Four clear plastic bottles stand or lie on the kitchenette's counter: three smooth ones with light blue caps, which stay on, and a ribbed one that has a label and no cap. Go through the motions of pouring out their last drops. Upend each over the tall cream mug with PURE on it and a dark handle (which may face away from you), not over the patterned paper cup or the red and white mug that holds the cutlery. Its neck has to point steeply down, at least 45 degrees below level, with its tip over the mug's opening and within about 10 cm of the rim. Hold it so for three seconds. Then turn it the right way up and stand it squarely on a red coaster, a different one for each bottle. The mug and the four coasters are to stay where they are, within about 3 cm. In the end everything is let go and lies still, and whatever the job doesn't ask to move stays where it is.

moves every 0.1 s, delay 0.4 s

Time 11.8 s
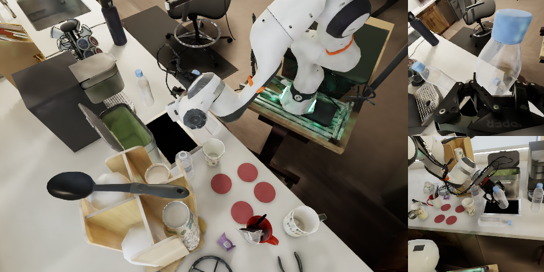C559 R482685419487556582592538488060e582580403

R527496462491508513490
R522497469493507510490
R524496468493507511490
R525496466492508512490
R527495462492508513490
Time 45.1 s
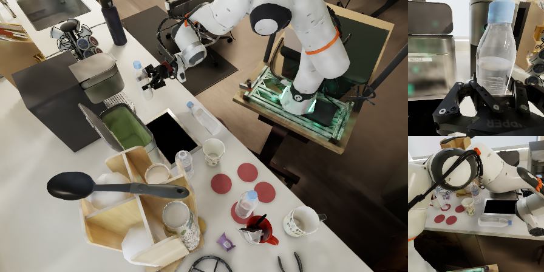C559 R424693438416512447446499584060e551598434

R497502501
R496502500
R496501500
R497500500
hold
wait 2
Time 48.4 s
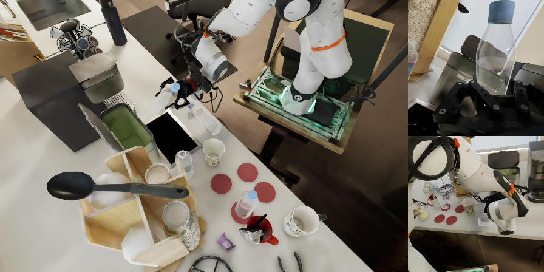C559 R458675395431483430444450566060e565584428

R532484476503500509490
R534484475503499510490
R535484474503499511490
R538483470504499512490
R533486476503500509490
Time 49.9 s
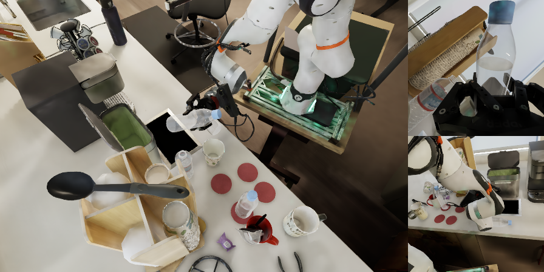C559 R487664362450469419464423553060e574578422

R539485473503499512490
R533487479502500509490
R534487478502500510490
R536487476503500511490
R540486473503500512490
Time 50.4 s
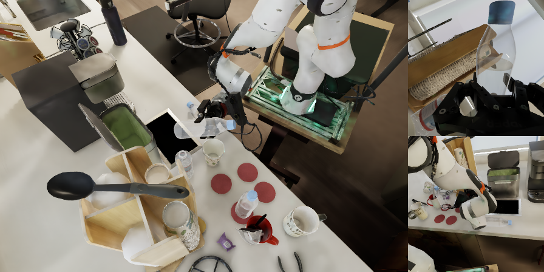C559 R496661353456465417473417549060e576577421

R533488479502500509490
R535488478502500510490
R536488478502500511490
R540488474503500512490
R534489480502501509490
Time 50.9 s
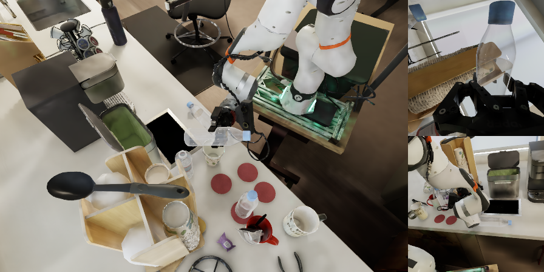C559 R507659342464463414483412545060e579576418

R535489479502501510490
R537490478503501511490
R540490475503500512490
R534492481502500509490
R535492480503500510490
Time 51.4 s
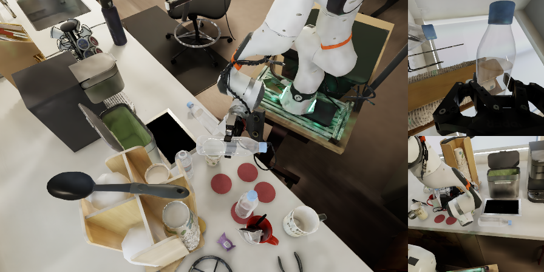C559 R518656331472461412495409542060e583575416

R536493479503501511490
R540493476503501513490
R534494481503501510490
R535495480504501511490
R536496479504501513490
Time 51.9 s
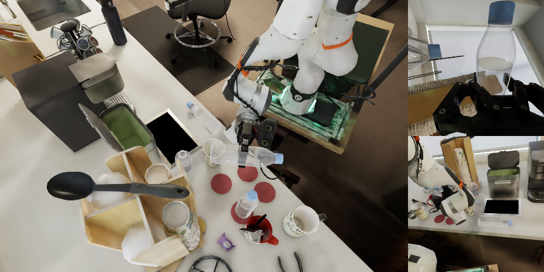C559 R530654321480459411508409540060e585574414

R540496476505501515490
R532497481504501511490
R533498479505501513490
R534499477505502515490
R535499475505502517490
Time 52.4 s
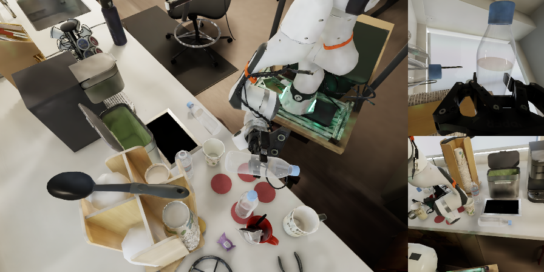C559 R542652312487458410522410539060e588574411

R537501472506502520490
R537504471506501523490
R533508470507502525490
R530511471507501526490
R521510478505501520490
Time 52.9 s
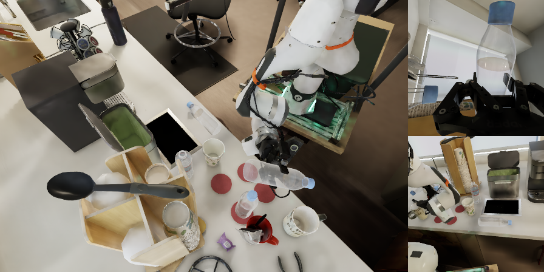C559 R554652303495459409539415536060e591573409

R518512480505500519490
R515516481505500518490
R514518480505500517490
R512515484504500513490
R511515485504499511490
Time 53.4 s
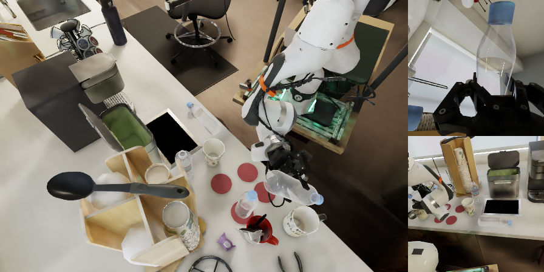C559 R563654294504464407561427531060e593574406

R509514487504499511490
R508514487504499510490
R508513488504500510490
R508512489504499508490
R508512490504499508490
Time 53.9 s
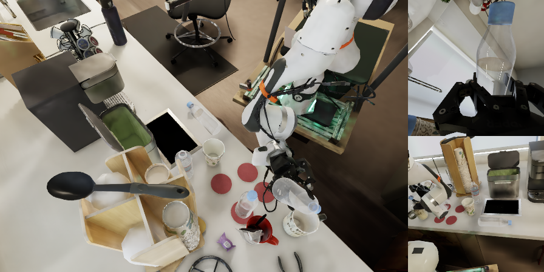C559 R565657289508467406571436529060e592575404

R507513490504499508490
R506512492504499507490
R506510494503499505490
R506509496503499504490
R506508497503499503490
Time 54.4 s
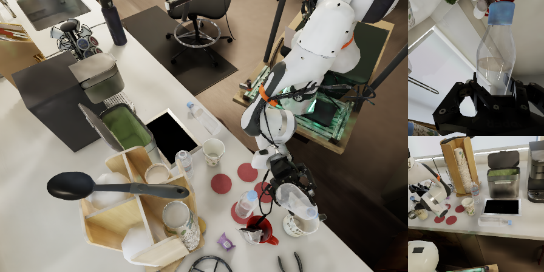C559 R566659286510469405577442527060e591576402

R506508498503499503490
R506508498503499503490
R505506498503499502490
R503504499
hold
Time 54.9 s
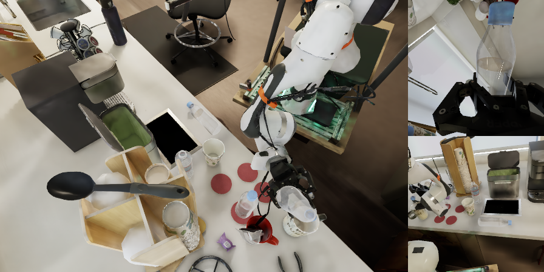C559 R566660285511470405579445527060e591577401

hold
hold
hold
hold
hold
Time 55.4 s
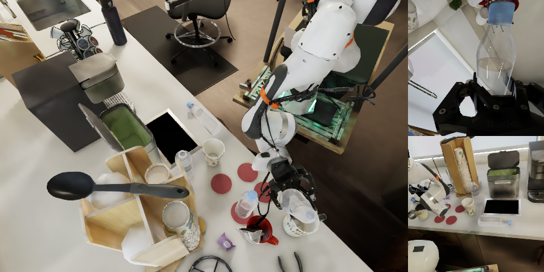C559 R567662284512473405580445526060e592577401

hold
hold
hold
hold
hold
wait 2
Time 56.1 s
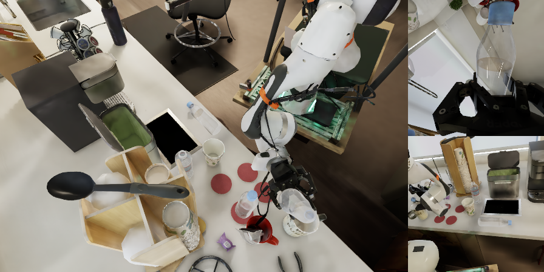C559 R567662284512473405580445526060e592577401

hold
hold
hold
hold
hold
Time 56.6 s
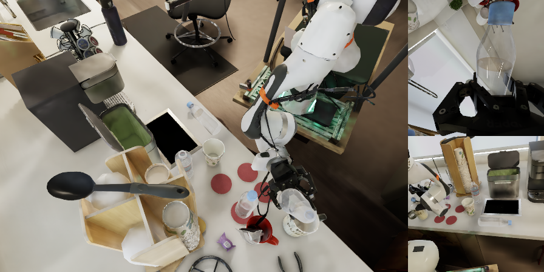C559 R567662284512473405580445526060e592577401

hold
hold
hold
hold
hold
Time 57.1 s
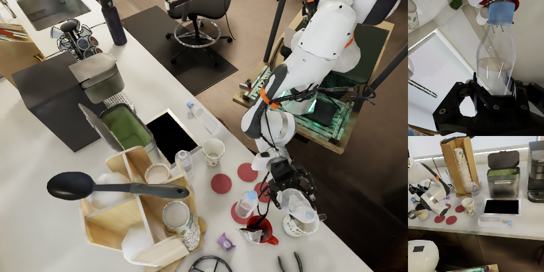C559 R567661284512473405580446526060e592577401

hold
hold
hold
hold
hold
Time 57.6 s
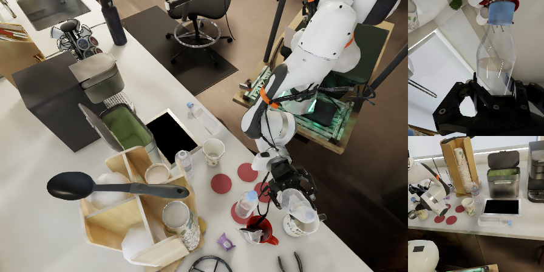C559 R567661284512473405580446526060e592577401

hold
hold
hold
hold
hold
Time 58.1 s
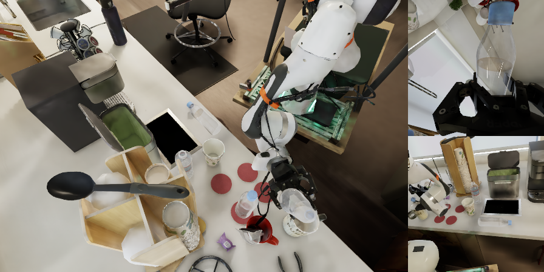C559 R567662284512473405580445526060e592577401

hold
hold
hold
hold
R499498504500500495490
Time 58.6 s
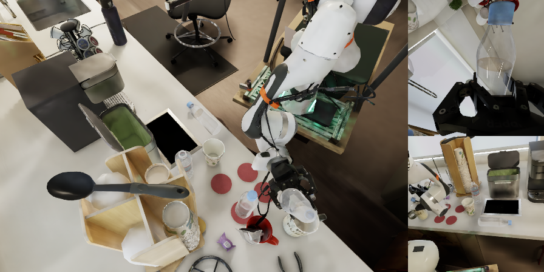C559 R567661284512473405580445526060e592576401

R498496508501499491490
R497494514502498484490
R496491519502498480490
R493490522503498476490
R491490524503498474490
R487490525503498473490
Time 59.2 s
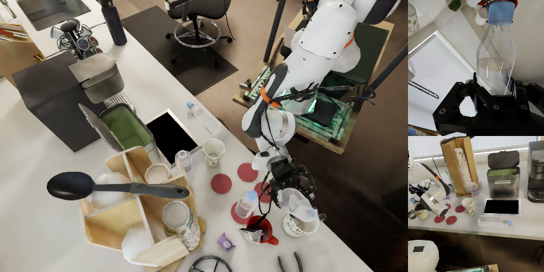C559 R567661285512473404576441526060e592576402

R484491525503498473490
R481493525503498473490
R479494525503498473490
R477496526503497473490
R476496526504497473490
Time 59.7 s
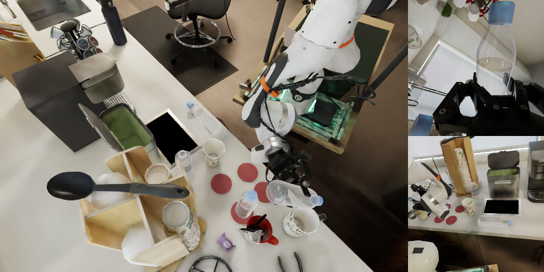C559 R563659294507474404551418526060e594573408

R475498527504497473490
R475498528503498473490
R476499528503498473490
R477501528503498473490
R479504526503498473490
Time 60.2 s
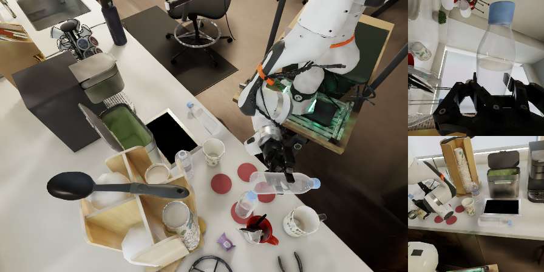C559 R556658302501477403522405523060e596570413

R480506525503498473490
R482509522503498473490
R484512520503498473490
R486514517503498473490
R488516516503498472490
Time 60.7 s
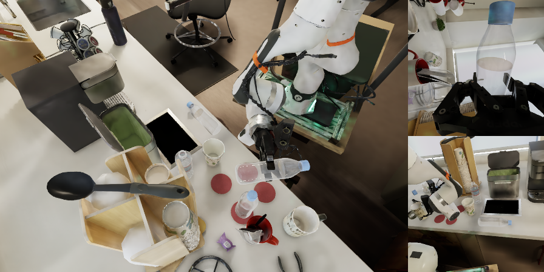C559 R546660314495482402484403518060e596569419

R490518514503498472490
R492520513503499472490
R493521512503499472490
R494523512503499472490
R495524513503499472490
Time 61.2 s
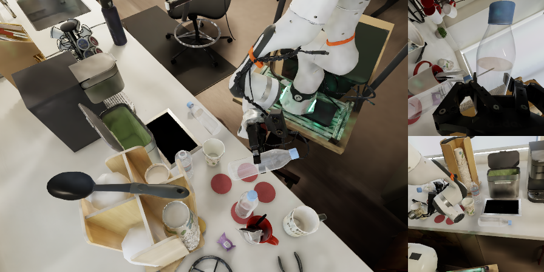C559 R542665320492488401454412514060e596569420

R495525513503499472490
R496526514503500472490
R498526514503500472490
R500526514503501472490
R501526515503501472490
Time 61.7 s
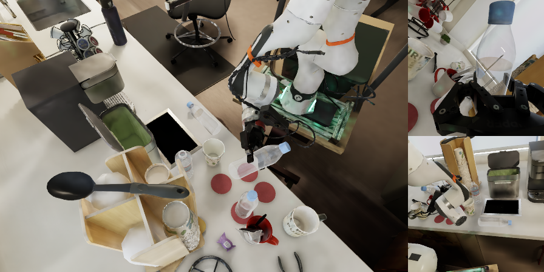C559 R541674326490497401424435510060e595569421

R502526516503501472490
R503527516503501472490
R503526516502501474490
R504526515502502476490
R504526513502502479490
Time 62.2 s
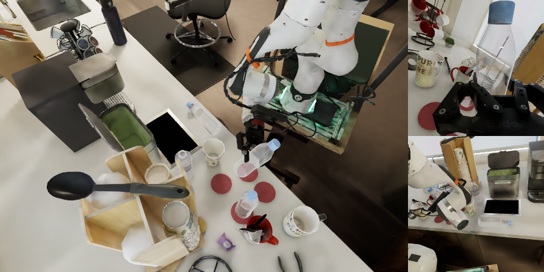C559 R543682332489505401407464508060e593570420

R504526512502502481490
R503526510502501484490
R502527509501501487490
R499528506500501491490
R497527503500500495490
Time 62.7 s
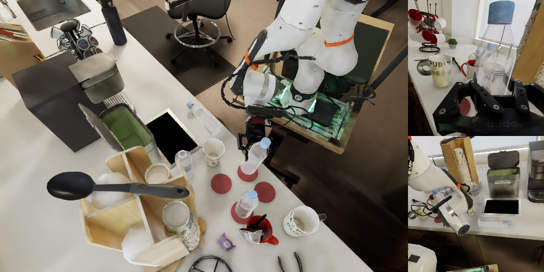C559 R546690337489510401401489510060e590570420

R495524500498500497490
R493517498
R492515496497500501490
R492514496497500503490
R492513496497500504490
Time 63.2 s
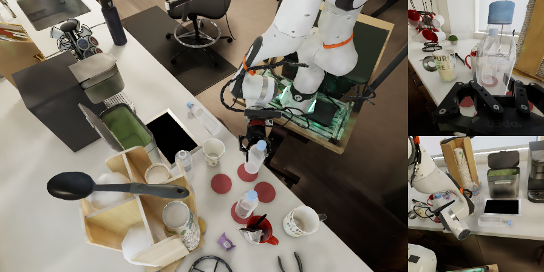C559 R548699340490515402401501511060e586573417

R493511497497500503490
R493511498498500503490
R493511498498500503490
R494511499497501502490
R494510499497501502490
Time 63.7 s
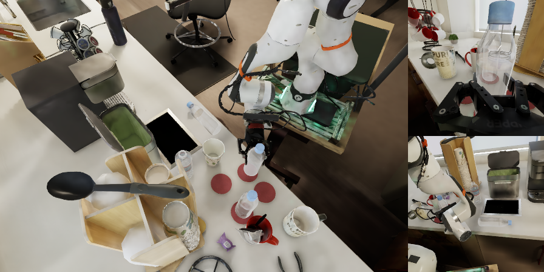C559 R548703339491515402401502510060e581576413

R494509499497501502490
R494507499498501502490
R493505499498501502490
R494504499497501502490
R494503499497501502490
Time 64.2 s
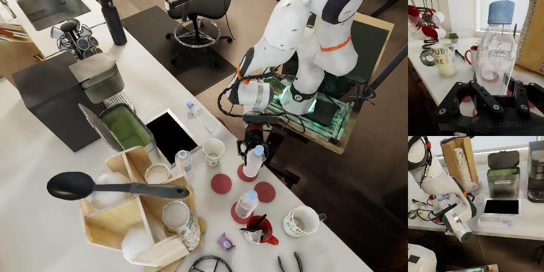C559 R547706339491515402400501509060e578578412

R495504500
R496504500
R497503500
R498502500
R498502499
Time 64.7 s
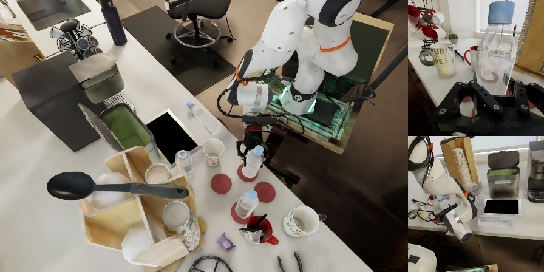C559 R547706338491513401400500510060e577579411

R498502499
R499502500
R500502500
R500502500
R500502500
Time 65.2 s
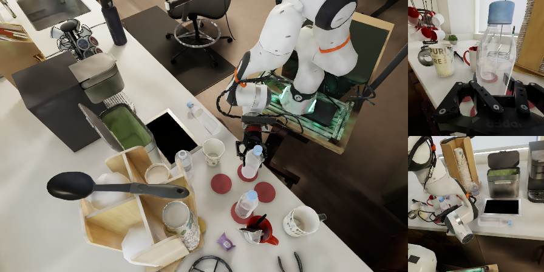C559 R546706339490511401401500510060e575581410

R500502500
R500502500501500500528
R500502500501500500528
R500502500501500500528
R503503500501499500521
R505503501502499499513
R505503501
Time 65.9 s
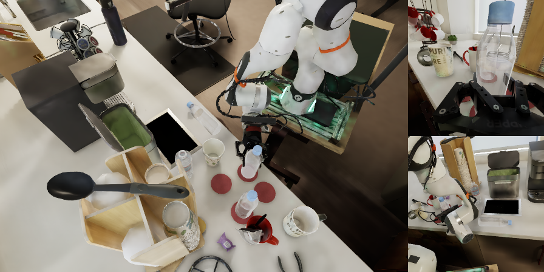C559 R545706338489511401401500511063e575581410

R505501500
R505500499
R504499499
R503498500
R502498501
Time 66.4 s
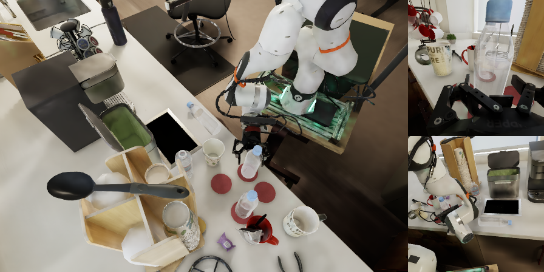C559 R545707339489512401401499511088e575581410

R501498501
R501498501
R501495509
R501493518
R503489531
R503485542
R503480546
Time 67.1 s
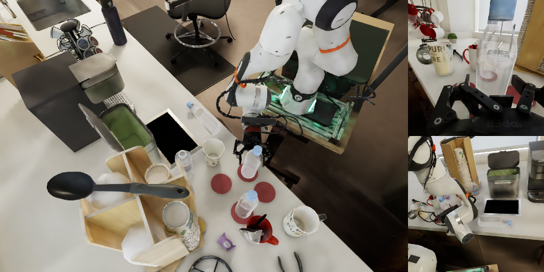C559 R546708338490513401401500510088e575581410

R503477546497502500500
R491472540498503500500
R480469534500505500500
R471467530501505500500
R463468522503506500500
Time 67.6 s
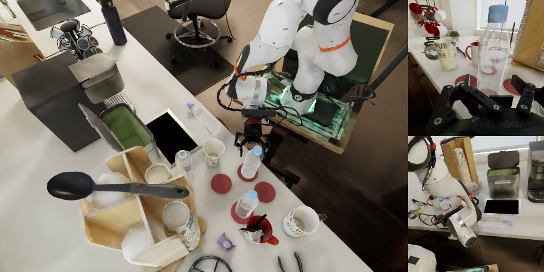C559 R548707349491516402400500509088e577578415

R458470516504506499500
R455472511504506499500
R463477507503504499500
R461481504504504499500
R458485502505505498500
